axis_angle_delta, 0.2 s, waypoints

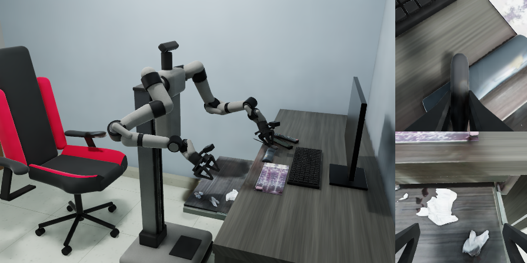R 398 -302 138, 84 -3 -54, -4 -100 0, 89. L 594 87 161, 48 -35 -80, -57 -82 1, 18. Base. Camera 825 -1692 877, -32 88 -34, 94 34 0

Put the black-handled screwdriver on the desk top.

right position: 0.0 0.0 0.0; rotation: 0.55 0.82 -0.14 0.4
left position: 2.3 1.6 -0.6; gripper: 0.0
base: 0.0 0.0 0.0
